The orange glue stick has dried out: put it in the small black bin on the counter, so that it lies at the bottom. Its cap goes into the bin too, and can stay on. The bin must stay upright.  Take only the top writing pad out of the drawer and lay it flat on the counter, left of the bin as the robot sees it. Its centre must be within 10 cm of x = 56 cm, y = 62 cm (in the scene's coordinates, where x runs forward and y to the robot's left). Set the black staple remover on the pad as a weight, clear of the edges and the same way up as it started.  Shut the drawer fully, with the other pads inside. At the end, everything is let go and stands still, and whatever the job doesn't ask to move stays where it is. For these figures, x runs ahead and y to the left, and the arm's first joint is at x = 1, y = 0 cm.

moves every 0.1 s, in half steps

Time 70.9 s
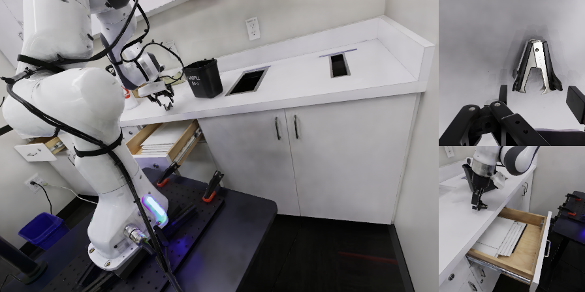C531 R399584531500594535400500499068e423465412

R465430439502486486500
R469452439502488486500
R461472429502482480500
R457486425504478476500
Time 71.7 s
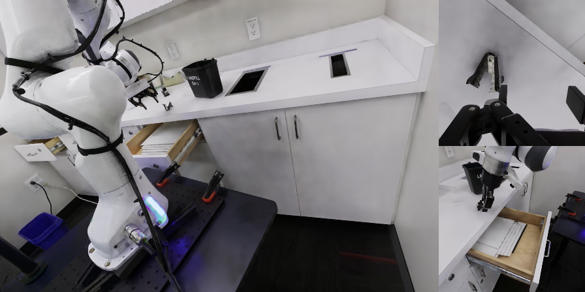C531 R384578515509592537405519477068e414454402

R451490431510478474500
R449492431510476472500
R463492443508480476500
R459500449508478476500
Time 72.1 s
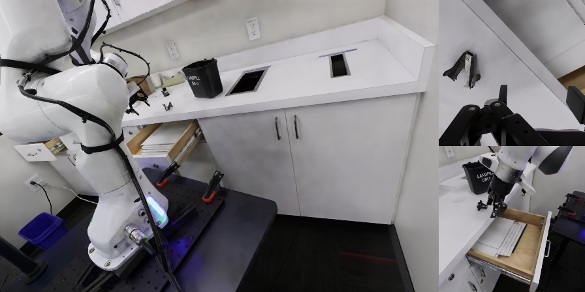C531 R375578507515590541412531465068e408451398

R459508455510474472500
R457524465511470468500
R452536473511468468500
R456552493511466468489
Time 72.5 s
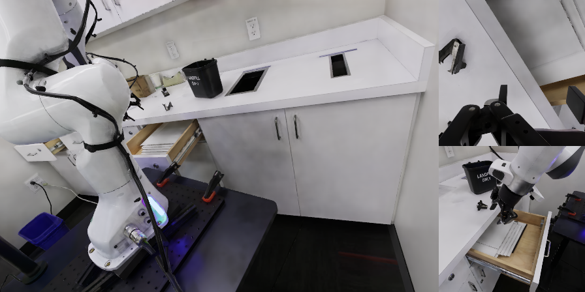C531 R369580501522585548425546453066e403451398

R460568511511464468489
R467584533509466470485
R469594551508466472493
R473582552508474478495
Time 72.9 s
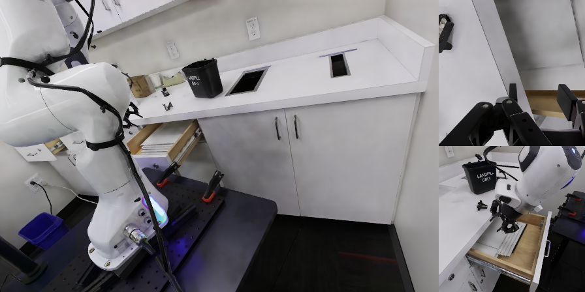C531 R365590503527580554443559442049e398457403

R475584558508474480493
R475580556508474480493
R475576556508476482495
R479558542506482488500
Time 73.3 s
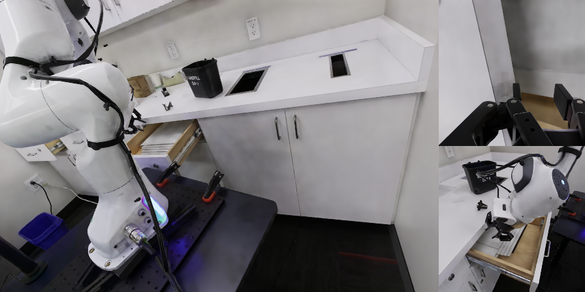C531 R363600509529575559457565438042e394466410

R479552538506484488493
R481546534506484490493
R481542530506482490495
R484540526504484490500
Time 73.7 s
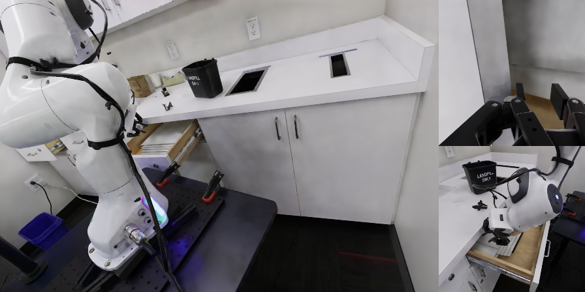C531 R362605513529573562463568437035e391471414

R486536522504486492500
R488532522504488492500
R488530520504488492500
R488530520504488492500
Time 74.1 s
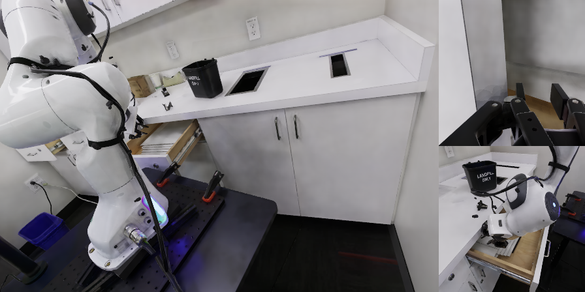C531 R361608515529572563468570436035e390475415

R488530518502486492500
R488526514502488494500
R490520510502490496500
R490516506502492498500
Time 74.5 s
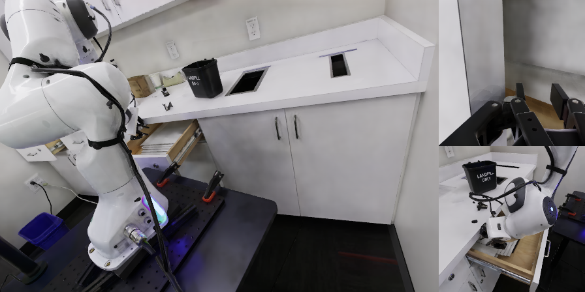C531 R361610517529571564471571435035e389477416

R490514504502494498500
R490512502502494498500
R490512502502494498500
R492512502
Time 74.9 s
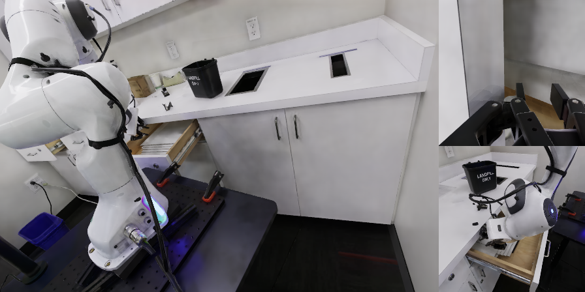C531 R361611517529570565473571435035e388477416

R494510502
R496506500
hold
hold
